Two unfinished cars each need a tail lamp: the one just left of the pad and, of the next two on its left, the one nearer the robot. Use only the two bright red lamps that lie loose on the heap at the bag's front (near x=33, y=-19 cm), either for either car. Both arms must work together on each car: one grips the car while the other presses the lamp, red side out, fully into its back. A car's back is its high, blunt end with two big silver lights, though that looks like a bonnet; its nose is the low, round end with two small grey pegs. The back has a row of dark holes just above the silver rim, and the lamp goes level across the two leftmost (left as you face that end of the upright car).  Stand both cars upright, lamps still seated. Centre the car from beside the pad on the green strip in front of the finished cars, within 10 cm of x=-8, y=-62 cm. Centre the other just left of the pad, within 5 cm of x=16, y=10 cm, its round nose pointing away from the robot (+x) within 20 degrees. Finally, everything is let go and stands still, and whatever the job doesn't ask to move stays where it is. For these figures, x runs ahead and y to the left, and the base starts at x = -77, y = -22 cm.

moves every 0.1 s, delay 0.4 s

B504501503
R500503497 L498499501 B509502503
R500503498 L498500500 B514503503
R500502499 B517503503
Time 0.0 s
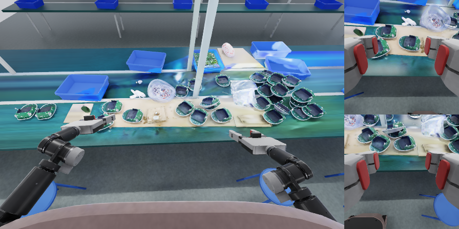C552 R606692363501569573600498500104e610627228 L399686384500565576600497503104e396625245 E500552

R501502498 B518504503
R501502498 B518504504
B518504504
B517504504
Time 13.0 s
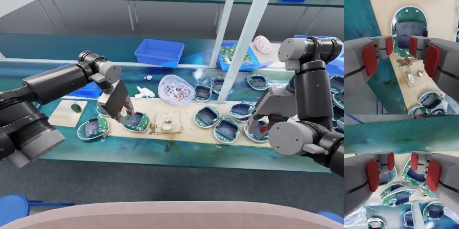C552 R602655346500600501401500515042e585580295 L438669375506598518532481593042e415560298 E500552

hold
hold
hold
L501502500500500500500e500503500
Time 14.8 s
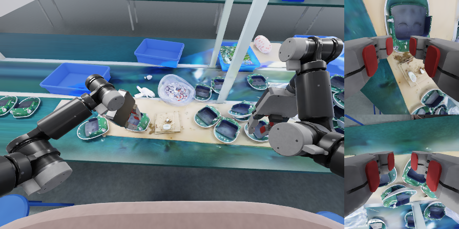C552 R602655346500600501401500516042e585580295 L446679374510594531533467588042e409591289 E500552

L498500500e499502496
hold
hold
hold
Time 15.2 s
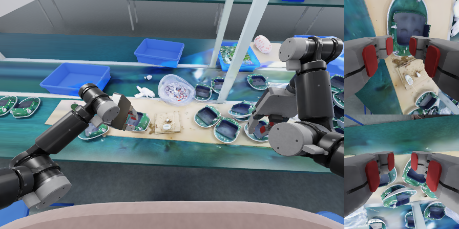C552 R602655346500600501401500516042e585580295 L443678373510593537527462589042e407599284 E500552

hold
L498502500499501500500
L497505500
L497505500500501500500
L498503500
L498502500
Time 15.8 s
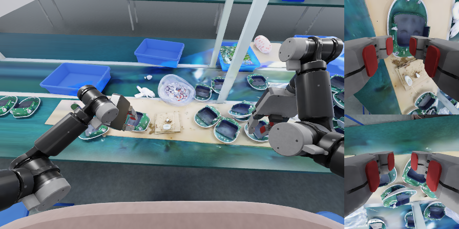C552 R602655346500600501401500516042e585580295 L443679373510593536527462589042e407600283 E500552

L498503500500501500500
L498503501
L497503500500501501500
L498502500
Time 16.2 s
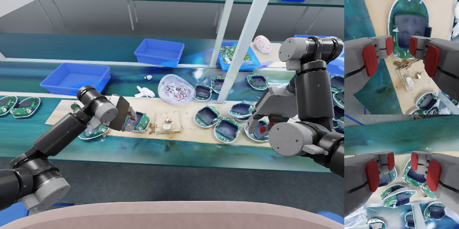C552 R602655346500600501401500516042e585580295 L442680374510593536527462588042e406600283 E500552

L499502501
L500503500
L500503500
L499503500
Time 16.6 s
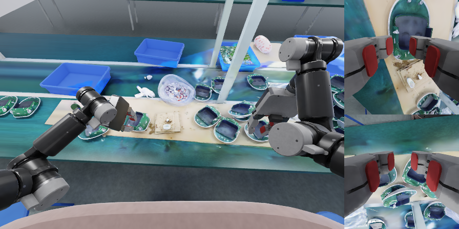C552 R602655346500600501401500516042e585580295 L441682374510593536529462588042e405600283 E500552

L499502500
L500501500
L500502500
L500503500
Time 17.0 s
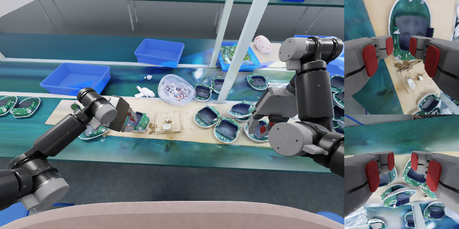C552 R602655346500600501401500516042e585580295 L441683374510593536529462588042e405600283 E500552

L500503500
L500502500
L499502500
L500502500
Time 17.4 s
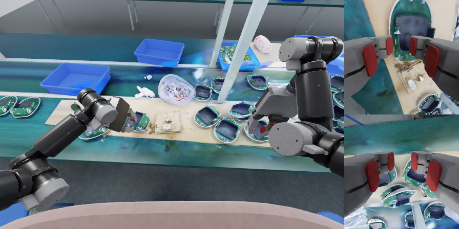C552 R602655346500600501401500516042e585580295 L441684374511593536529462588042e405601282 E500552

hold
hold
hold
hold
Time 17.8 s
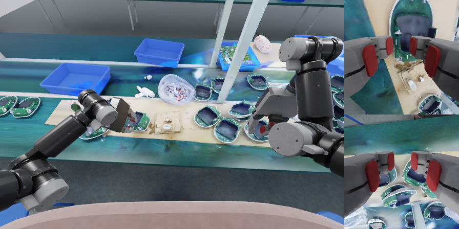C552 R602655346500600501401500516042e585580295 L441685374510593536529462588042e405601282 E500552

L499504500500501499500
L499509500
L499511499
L500510500
L499510500
L499510499
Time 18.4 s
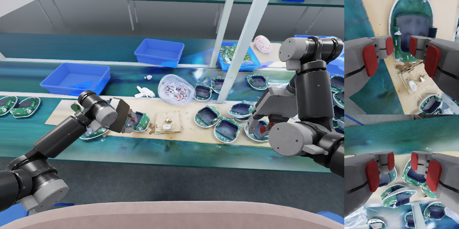C552 R602655346500600501401500516042e585580295 L440687374511592536529462588042e405601282 E500552

L500507499499501500490
L500505500500501500490
L500501500500500500483
L500500499500500500486
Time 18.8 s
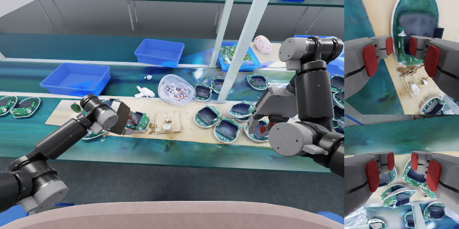C552 R602655346500600501401500516042e585580295 L441691374512593536529462588042e404602281 E500552

hold
hold
hold
hold
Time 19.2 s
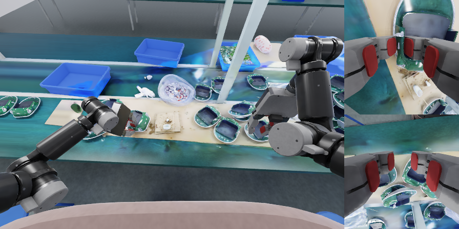C552 R602655346500600501401500516042e585580295 L440693373511593535530463588011e404602281 E500552

hold
hold
hold
hold
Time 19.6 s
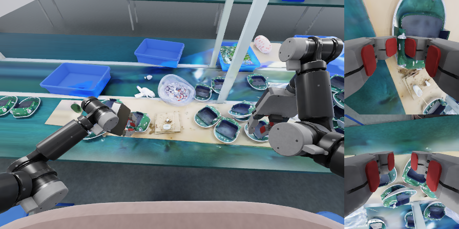C552 R602655346500600501401500516042e585580295 L440693374512593536530462588014e404602281 E500552

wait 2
L500498500
L500497500
L500495500
L501492500
L500488501
L500486501
L500490500
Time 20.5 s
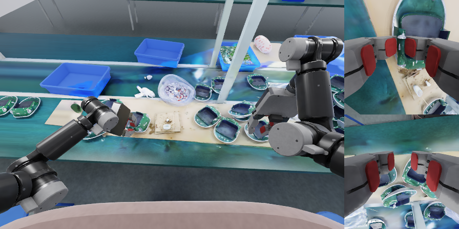C552 R602655346500600501401500516042e585580295 L440692373511593535530463588014e404602281 E500552

L500490500
L500487501
L500486501
L501486501
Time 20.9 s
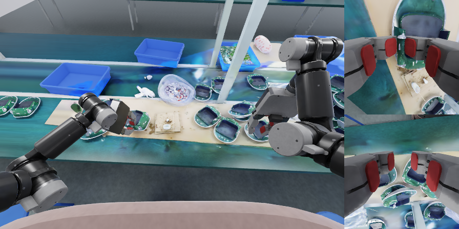C552 R602655346500600501401500516042e585580295 L440688373511593536530463588014e404602282 E500552

L501486501
L501485501
L500485500
L500485500
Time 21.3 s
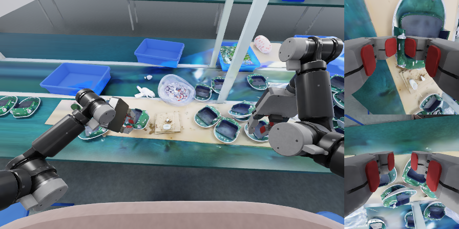C552 R602655346500600501401500516042e585580295 L440683373511593535530463588014e404601283 E500552

L500487501
L501487501
L501486501
L500492501
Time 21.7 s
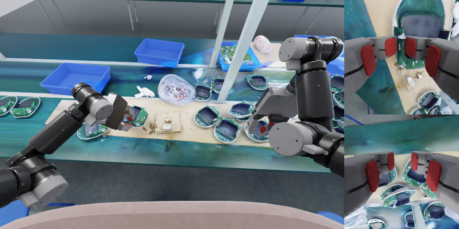C552 R602655346500600501401500516042e585580295 L439677373511593535530463588014e404599284 E500552

L500497501
hold
hold
L531488487496497493500e513495502
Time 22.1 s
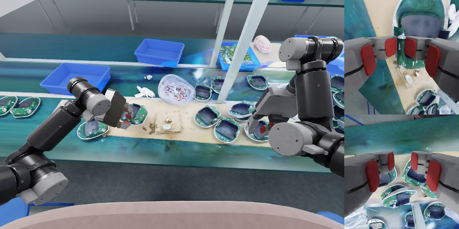C552 R602655346500600501401500516042e585580295 L439673374511593536530463588014e404598285 E500552

L585463459489493481500e536488502
L592455453488494480500e539486501
L548474477494498490500e520491501
L509494497
hold
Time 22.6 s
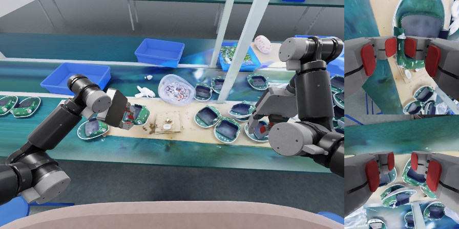C552 R602655346500600501401500516042e585580295 L455666365521593529520467592014e409596286 E500552

hold
hold
B505502505
B509504510
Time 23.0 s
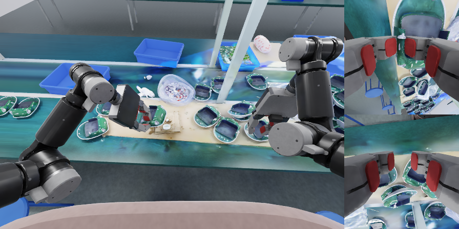C552 R602655346500600501401500516042e585580296 L468659360530592525516470594014e416593286 E500552

B514506515
B516507517
B517507519
B517507519
B517507520
B517507520
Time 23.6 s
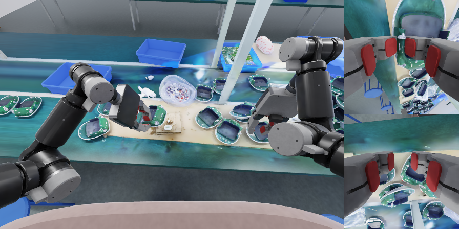C552 R604651352500600501401500516042e587576301 L471655367530592525516470594014e419589293 E500552

B517507520
B517507519
B517507519
B518507519
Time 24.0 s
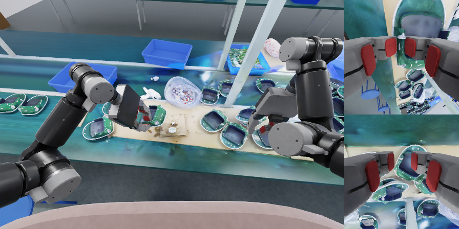C552 R604656349500600501401500515042e588581298 L471660361529592525515470594014e419594286 E500552

B518507519
B518507520
B518507520
B517506519
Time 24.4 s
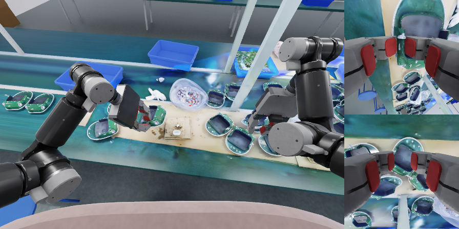C552 R603655346500600501401500515042e587581296 L470660359529592525515470594014e418594285 E500552

B517505519
B518505519
B518505519
B518505520
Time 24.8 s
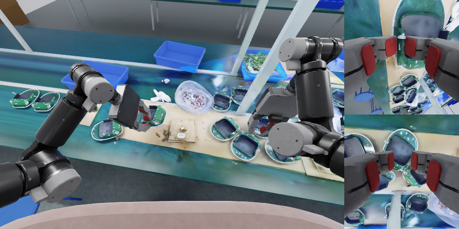C552 R605655349500600501401500514042e589580298 L471659360529592525514470594014e420593286 E500552

B518505520
B518505520
B518505519
B518505519
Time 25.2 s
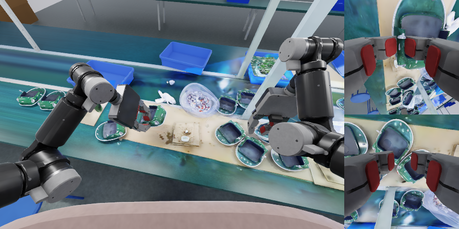C552 R602654347500600501401500516042e585580297 L469659361530592525516470594014e417593287 E500552

B518505519
B518505519
B518505519
B518504520
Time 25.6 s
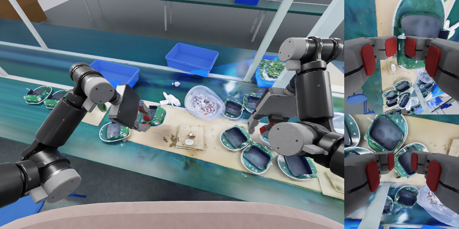C552 R602654345500600501401500516042e586579294 L469658358529592525516470594014e417592285 E500552

B518504520
B518503520
B518503520
B518503519
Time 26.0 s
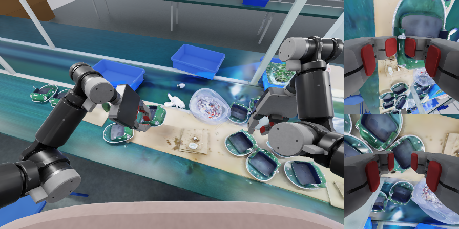C552 R604659348500600501401500514042e588585297 L470664360529592525514470594014e419598285 E500552

B518503519
B518503519
B518503519
B519503520
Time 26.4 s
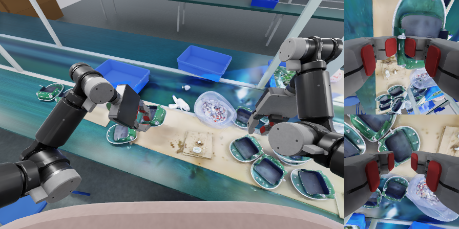C552 R603656349500600501401500515042e586581298 L469660362529592525515470594014e418595288 E500552

B519503520
B519503520
B518503520
B518502519
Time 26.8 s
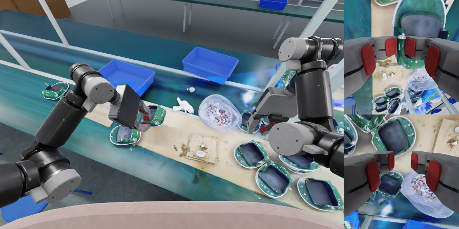C552 R601655345500600501401500515042e584580295 L467659359529592525515470594014e415593285 E500552

B518502519
B518501519
B519501519
B519501519
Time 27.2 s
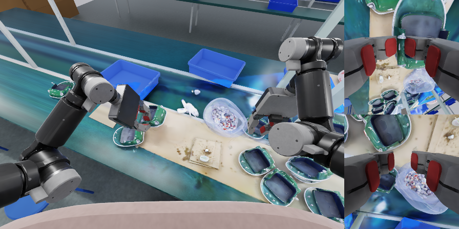C552 R600651343500600501401500515042e584577292 L467656356529592525515470594014e415590281 E500552

B519501520
B519501520
B518501520
B518501520
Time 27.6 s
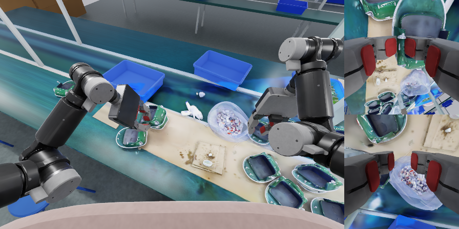C552 R606655344500600501401500517042e588580294 L472659359530592524516470594014e420593286 E500552

B518501519
B519501519
B519500519
B519500519
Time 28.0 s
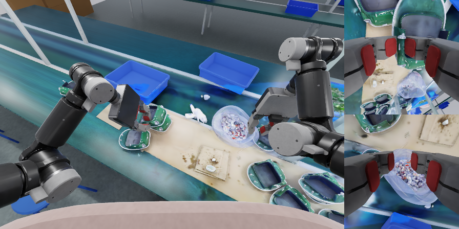C552 R605655343500600501401500515042e588581292 L471660355529592525515470594014e420594281 E500552

B514500514
B509501509
B505501505
hold
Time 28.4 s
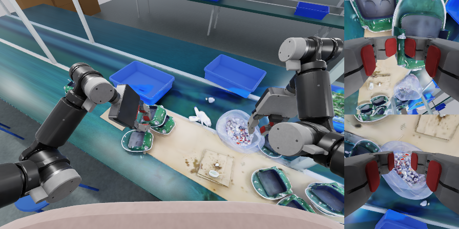C552 R600652349500600501401500516042e584578297 L467657362529592525516470594014e415591288 E500552

hold
hold
hold
R503508504501499500500e504505499
